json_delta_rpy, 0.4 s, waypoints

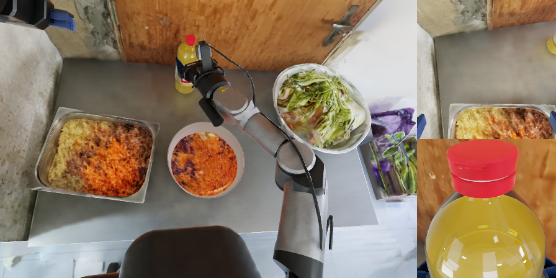R 722 -84 194, 88 37 -31, 39 -92 0, 76. L 532 223 494, 56 -7 -82, -14 -99 -1, 101. Camera 145 -5 876, 36 -17 -92, -7 -98 16

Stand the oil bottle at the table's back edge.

{"right": {"position": {"x": 0.9, "y": -3.3, "z": -9.8}, "rotation": {"roll": 0.1, "pitch": -0.1, "yaw": -0.8}, "grip": 1.00}}
